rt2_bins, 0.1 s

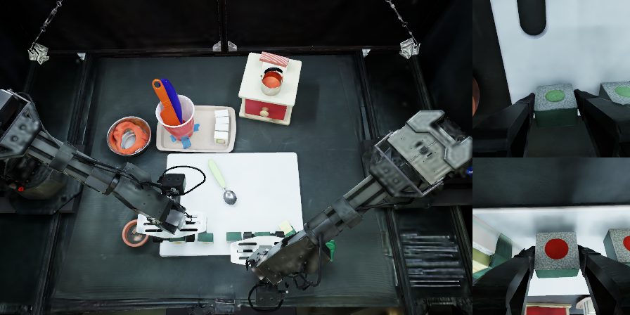R -165 -93 30, 39 -1 -92, 1 100 0, 37. L -160 113 27, -1 0 -100, 0 -100 0, 37. Camera -309 -28 843, 40 -1 -91, -2 -100 0

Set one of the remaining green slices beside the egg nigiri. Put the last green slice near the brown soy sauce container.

0 128 128 128 128 128 128 255 128 128 128 129 128 129 255
